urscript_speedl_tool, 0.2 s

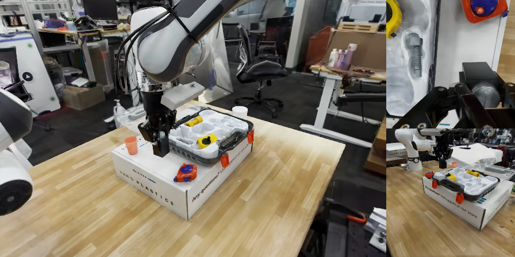R -102 358 549, -1 100 -4, -52 -3 -85, 35. Camera 543, -1 49 87, 100 3 0

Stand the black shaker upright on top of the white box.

speedl(in_tool([-0.005, 0.000, 0.036, 0.00, 0.01, 0.03]), a=5)
rq_move(254)
